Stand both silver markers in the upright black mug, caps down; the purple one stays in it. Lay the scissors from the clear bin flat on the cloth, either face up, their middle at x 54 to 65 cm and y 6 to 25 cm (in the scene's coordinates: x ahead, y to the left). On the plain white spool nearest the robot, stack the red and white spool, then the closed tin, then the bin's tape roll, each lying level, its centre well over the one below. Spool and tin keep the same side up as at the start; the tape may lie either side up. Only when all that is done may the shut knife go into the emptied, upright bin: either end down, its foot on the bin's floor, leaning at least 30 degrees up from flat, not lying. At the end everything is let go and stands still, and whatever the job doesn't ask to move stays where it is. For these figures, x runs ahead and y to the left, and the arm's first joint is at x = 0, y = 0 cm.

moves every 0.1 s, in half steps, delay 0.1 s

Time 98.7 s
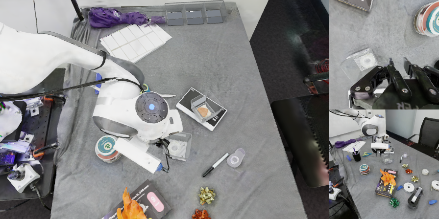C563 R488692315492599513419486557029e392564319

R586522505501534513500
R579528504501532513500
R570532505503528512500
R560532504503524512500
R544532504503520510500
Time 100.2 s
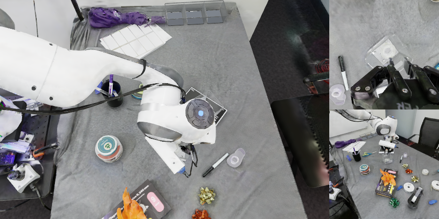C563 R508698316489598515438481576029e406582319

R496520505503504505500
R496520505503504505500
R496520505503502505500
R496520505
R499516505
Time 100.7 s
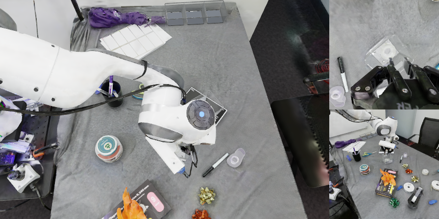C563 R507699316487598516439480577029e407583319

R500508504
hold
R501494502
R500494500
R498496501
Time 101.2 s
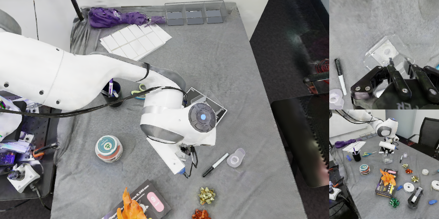C563 R508700317487598517440479577029e408585319

R497498499
R496498500
R496498500
R496498500
R496498500
R496498500
R497510502501506506500
R498522504503512510500
R500536504504516514500
R508550505504518514500
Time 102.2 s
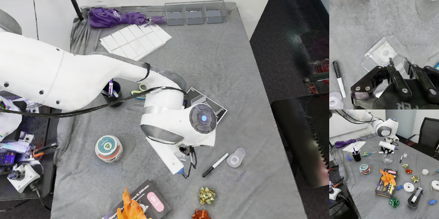C563 R506701317483597518443475579029e409586319

R511558507503514510500
R513558506503508505500
R511552507
R511536503
R513528502
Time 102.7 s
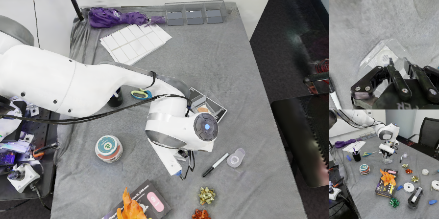C563 R505710319479596521448471580029e411592318

R513524502
R513524502
R513528502
R513530502
R513528502498504497500
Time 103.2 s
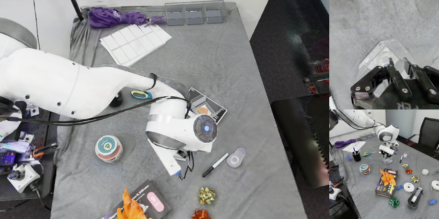C563 R504712319479595521448471580029e412593318

R513524499498504497500
R513518499
R513514499
R515514498
R515514498
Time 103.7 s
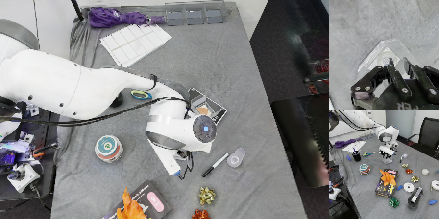C563 R504713320479595521449471581029e412594319

R512512497
R510508497
R506504499
R503500498
hold
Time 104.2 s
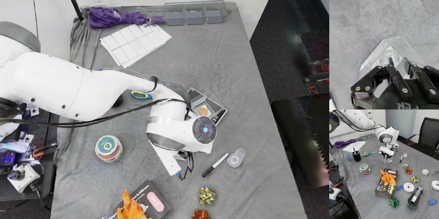C563 R506715319480596521449472581029e413595319

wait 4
R496504500
R491506501
R490512503
R490516503
R490518503
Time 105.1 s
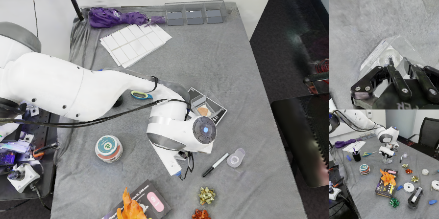C563 R506716320480596521449472581029e413596319

R490518503
R490514503
R491508501
R493504500
R493502500
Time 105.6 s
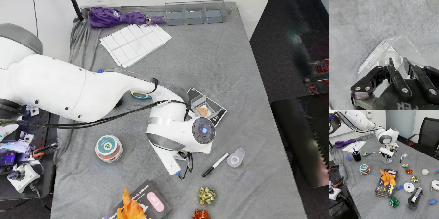C563 R506718320480596521449472581029e413597319

R493502500
R493502500
R493500500
R493498500
R495496499
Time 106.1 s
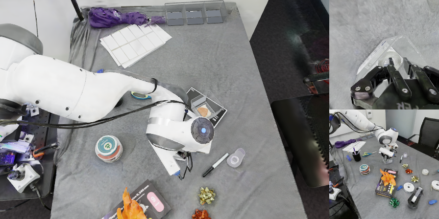C563 R505719320481596521449472581029e413597319

R495494499
R495494499
R496494498
R497494499
R500496500
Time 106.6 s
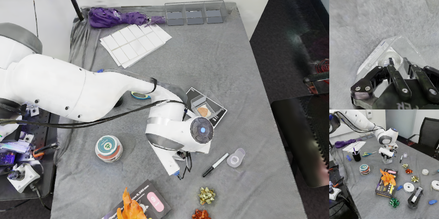C563 R505719320480596520449472581029e413596319

hold
hold
hold
hold
R500500500500500500471
R500500500500500500471
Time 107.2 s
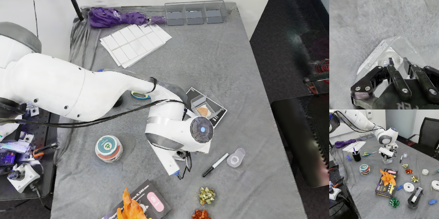C563 R504718320480596520449472581025e413596319

R501500502500500500475
R501502502500500500484
R503486498500500500495
R506468494
R507446491
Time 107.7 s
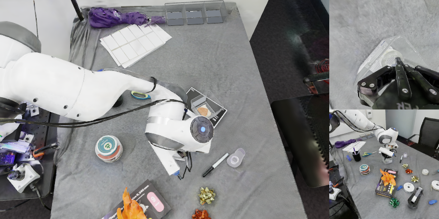C563 R505717320481596520449473582000e412595319

R508426490
R503404493
R502388499
R499394503
R498406508
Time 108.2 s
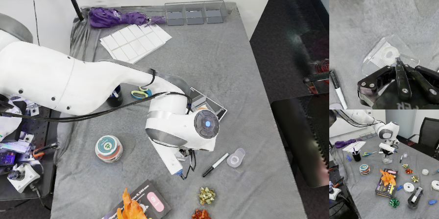C563 R507702317481597518449474582000e410589319

R494440510
R493468511505500501500
R493490511507500503500
R493498511507500503500
R495498512507500503500
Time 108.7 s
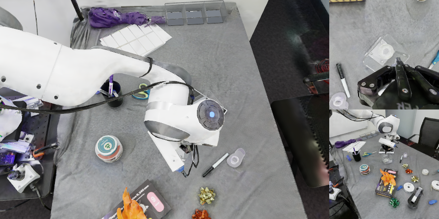C563 R506695317481597518449475582000e408585320

R498496513505500501500
R502496511
R502496508
R502498503
hold
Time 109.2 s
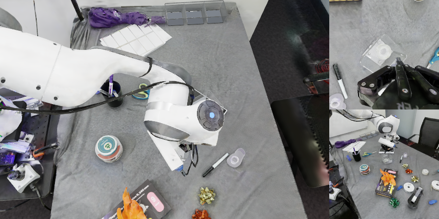C563 R506695319480596520449473582000e408585319

hold
hold
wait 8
R504504500493498497529
R507508496487498494529
R512512493477496488525
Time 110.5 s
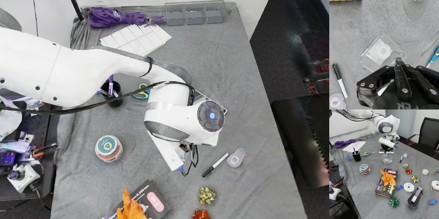C563 R506695319481596520449473582013e408584320

R514516489465494484516
R510520485458496483507
R502516485456498484500
R496506486464500486500
R491504485473500490500
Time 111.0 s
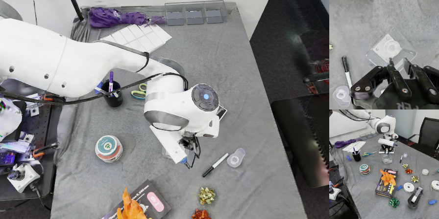C563 R511699318489599502443492582029e409583324

R489504481479502492500
R488506479482502492500
R489508481483502494500
R490502487485504495500
R490498492488504495500
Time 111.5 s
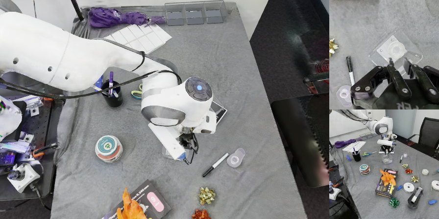C563 R510701317491600496442498582029e409582326

R491494493491504496500
R493492492491504496500
R492492491491504496500
R492492491491504496500
R492492495492502498500
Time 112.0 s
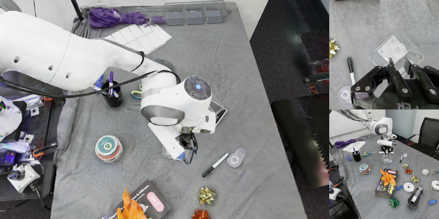C563 R510701316492599494443501582029e408581327

R492494498
R494496501
hold
hold
R501504497
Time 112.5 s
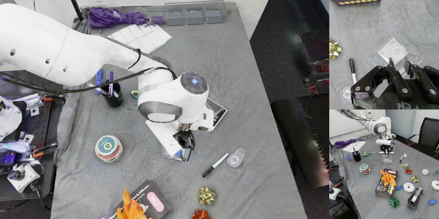C563 R509700316493599491444503582029e408579328

R503504498
R504502500
R504502500
R504502500
R504502500
R504502500
R503526498
R503546498
R504548495
R503554493
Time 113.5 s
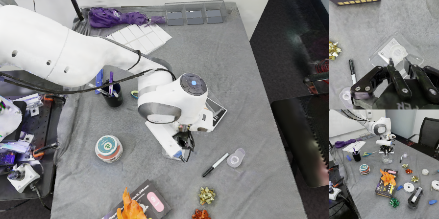C563 R509703316492599491443503582029e408581328

R503552493
R505546492
R506534494
R509530495
R509524495
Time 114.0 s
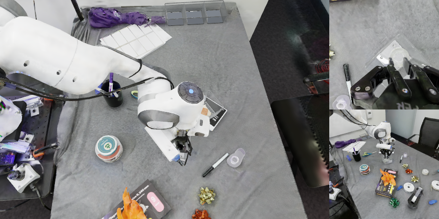C563 R508711315492599491443503582029e410584327

R509524495
R509526495
R509528495
R510528494
R510522494
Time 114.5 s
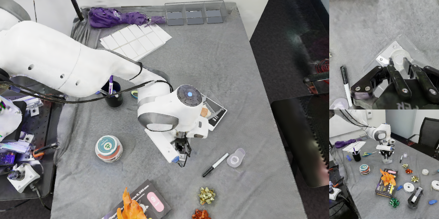C563 R507714315492599491443503582029e411586327

R510516494
R511510496
R511508496
R510506497
R510506497
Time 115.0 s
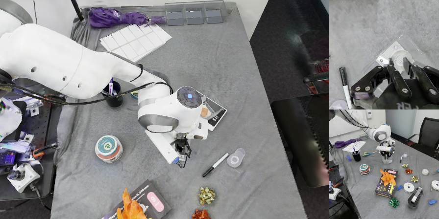C563 R508715315493599491443503582029e411587327

R507508496
R505506497
R502504499
hold
hold
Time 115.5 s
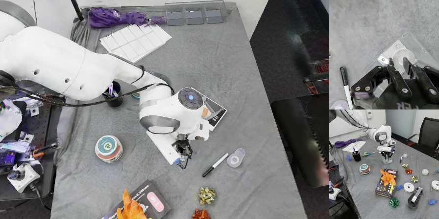C563 R509716314493599491443503582029e412588327

hold
R497496499
R496498500
R496498500
R496498500
R496498500
R496498500
R496504500
R495510499
R496510500
R496516500
R496520500
R497520499
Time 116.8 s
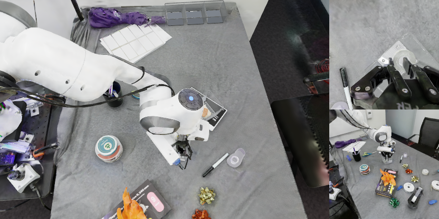C563 R508717314492599491443503582029e412589327

R500516500
R502510499
R503510501
R503510501
R503510501
R503510501
R503510501
R502506499
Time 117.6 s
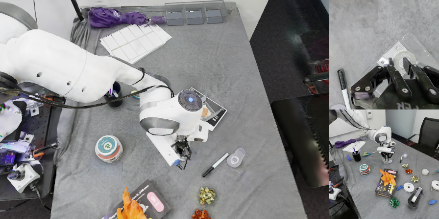C563 R508719314492599491443503582029e412589327

hold
R502496499
R502494499
R502494499
R502494499
R502494499
R500494500
R500496500
R498496501
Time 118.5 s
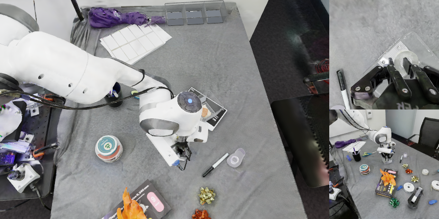C563 R508720314493599491443503582029e413590326

R498496501
R498496501500500500471
R498496501500500500471
R498498501500500500475
R497498502500500500480
R497480502500500500481
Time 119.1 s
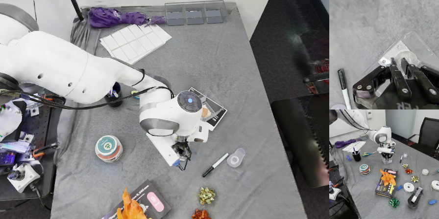C563 R509719314493599491444503582020e412589327

R499462503500500500481
R499440505
R495426508
R489408509
R484396512
R482404513
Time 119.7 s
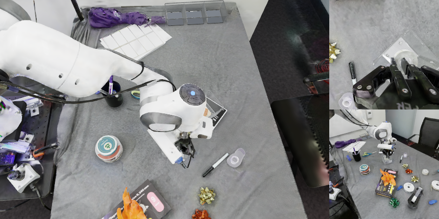C563 R511706313495599490444506582020e410584327

R479414515
R479448515505500504490
R480476517507500503490
R481498516508500505490
R483506515508500505490
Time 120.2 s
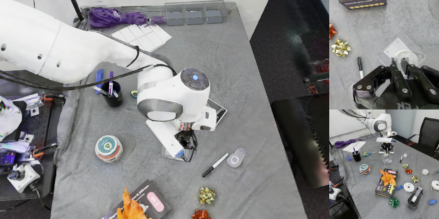C563 R511695313495599488444507582020e406577328

R486506515507500503490
R489504513507500503490
R493502511507498503490
R495500508
R497498502
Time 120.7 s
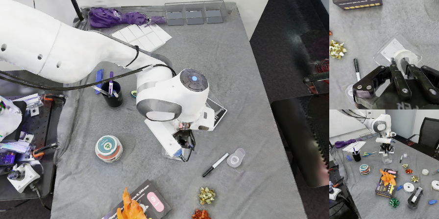C563 R509696315493599491444504583020e406577328

hold
hold
hold
hold
hold
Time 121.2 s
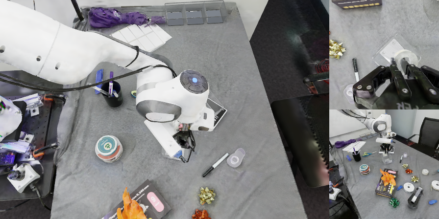C563 R509696315493599492443503582020e406576327

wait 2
R478498499499508498490
R455496499499516498490
R428492496499526498490
R410490493498532497490
R403488490498536497490
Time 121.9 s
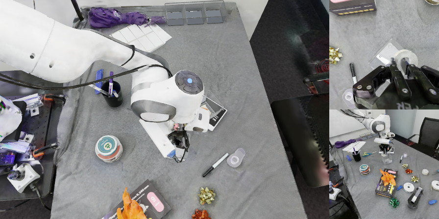C563 R502695315491599493449501586020e402572328

R396486490495538496490
R394484491495540496490
R395484492497540495490
R395484492497540495490
R396484490497540495490
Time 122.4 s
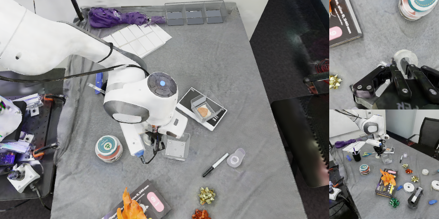C563 R483694314488599495468500595020e392561329

R398482488496540493490
R399482490496540493490
R402482491496540493490
R402482491496540493490
R404486492496540493490
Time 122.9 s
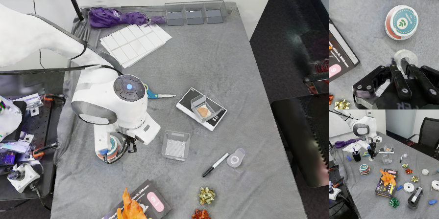C563 R463693313487599498489501599020e381552330

R406490491496540493490
R422492490496536493490
R438498490496530493490
R453500491496526493490
R466506490496524493490
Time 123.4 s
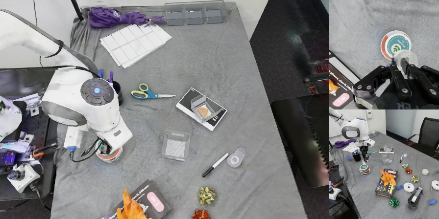C563 R447693313486599500506501600020e372547332

R473512490496522493490
R482518490496518493490
R488524488496516493490
R500516488496514493490
R507518489496512493490
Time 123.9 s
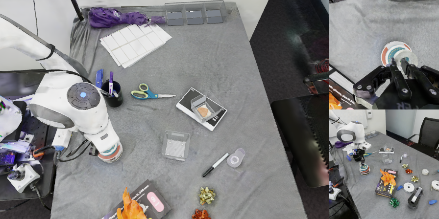C563 R440697313486599500514502599020e370546332

R514520489496510493490
R519524489496508493490
R521520488497506495490
R522522487497506495490
R522522487497506495490
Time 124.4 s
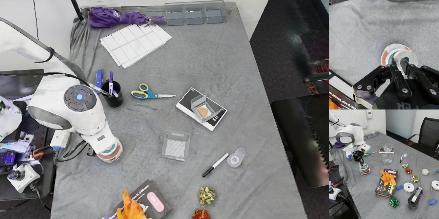C563 R438700313487599500515502599020e372547332

R524524486497506495490
R524526486497506495490
R524522486497506495490
R524516486497506495490
R524510486497506495490
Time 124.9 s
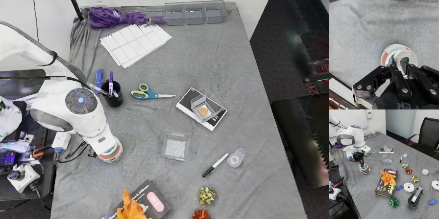C563 R438703314487599501515501599020e374548331

R524506486495506496490
R526504485495506496490
R526504485495506496490
R522504487496504498490
R517504490
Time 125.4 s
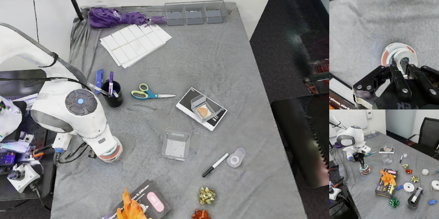C563 R440703312489599500518502598020e375549331

R511504496
R506504499
hold
hold
hold
